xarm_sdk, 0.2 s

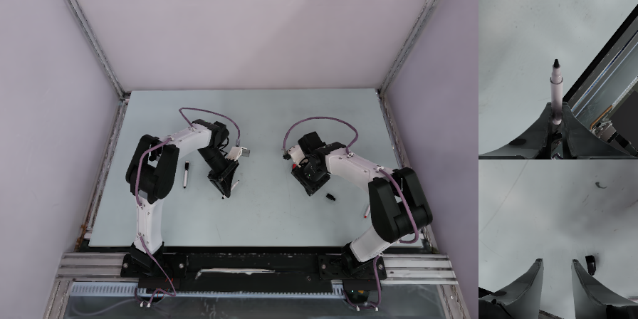R 252 -209 57, 17 10 -98, 66 -75 3, 31. L 232 79 74, -41 -50 -77, -48 -60 64, 8. Camera -178 5 974, 51 3 -86, 1 -100 -3
right.set_servo_cartesian([252.0, -209.1, 56.5, 178.0, -11.0, 41.8])
right.set_gripper_position(290)
left.set_servo_cartesian([231.7, 78.6, 73.7, 140.1, 0.5, -38.8])
left.set_gripper_position(72)

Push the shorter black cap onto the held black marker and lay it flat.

right.set_servo_cartesian([247.7, -260.6, 49.5, 180.2, 0.3, 59.0])
right.set_gripper_position(296)
left.set_gripper_position(0)
